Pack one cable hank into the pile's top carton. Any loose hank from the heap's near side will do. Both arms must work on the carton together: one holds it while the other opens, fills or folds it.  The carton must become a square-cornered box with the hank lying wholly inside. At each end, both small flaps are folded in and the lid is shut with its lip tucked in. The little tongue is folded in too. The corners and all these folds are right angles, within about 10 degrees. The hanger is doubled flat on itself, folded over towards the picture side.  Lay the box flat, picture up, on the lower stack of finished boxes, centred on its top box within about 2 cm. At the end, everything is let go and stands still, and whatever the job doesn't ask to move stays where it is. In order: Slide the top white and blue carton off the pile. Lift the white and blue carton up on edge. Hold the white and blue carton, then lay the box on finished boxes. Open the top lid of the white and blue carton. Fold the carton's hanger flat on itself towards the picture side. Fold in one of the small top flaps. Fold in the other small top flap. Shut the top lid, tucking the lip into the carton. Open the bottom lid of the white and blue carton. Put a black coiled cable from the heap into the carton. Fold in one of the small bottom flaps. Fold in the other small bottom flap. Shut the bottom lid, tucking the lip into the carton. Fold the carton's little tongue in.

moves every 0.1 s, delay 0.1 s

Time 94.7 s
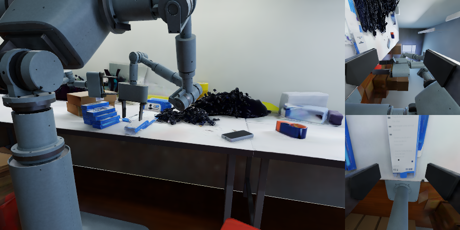C515 R442578515492600502596508474088e519535479 L412540558596501474501400499088e308553497

R500502500 L498500499
R500502499 L498500499
R500503500 L498500499
R500503500 L499500499
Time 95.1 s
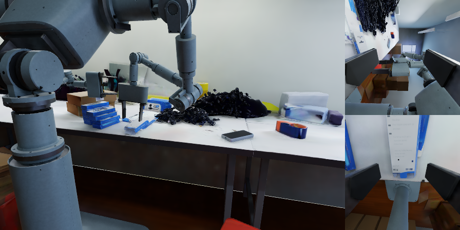C515 R442579515492600502596508474088e519536479 L412539558596501474501400499088e308553496

R501502500 L499500499
R501502500 L498500499
R500503500 L498500499
R500503499 L498500499
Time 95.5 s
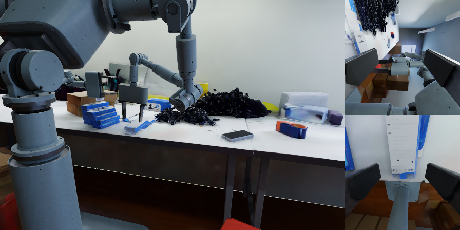C515 R442579515492600502596508474088e519536478 L411539557596501474501400499088e308553496

R500502499
hold
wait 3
R500505499
R501510498
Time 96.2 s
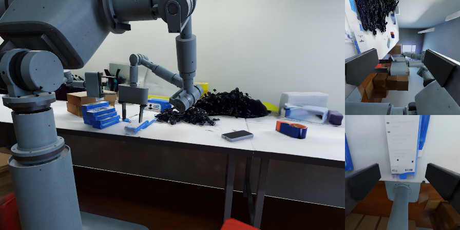C515 R442581515492600502596508474088e519536478 L411539557596501474501400499088e307553496

R501512497
R501510497499500500500
R500508497
R500508498
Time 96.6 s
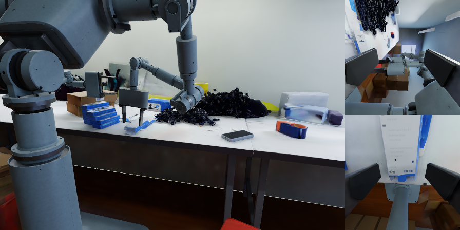C515 R442585514492600502596508474088e520538476 L411539557596501474501400499088e307553496

R500508498
R500507498499499500500
R500506498
R500505499
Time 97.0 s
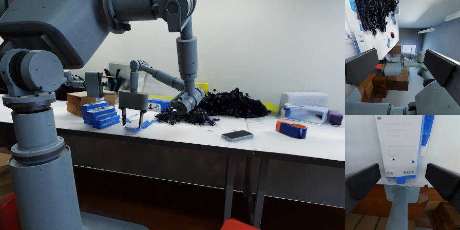C515 R442588513492600501596508475088e521538475 L411539557596501474501400499088e307553496

R500504500
R500504500
R500504500
R500504499
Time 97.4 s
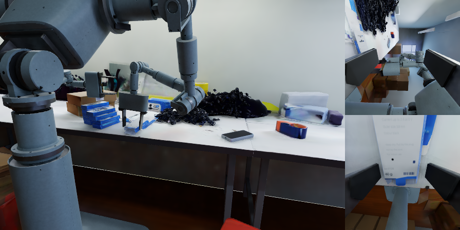C515 R442590513492600501596508475088e521539474 L411539557596501474501400499088e307553496

R500504500
R500503500
R500502500
R500502500
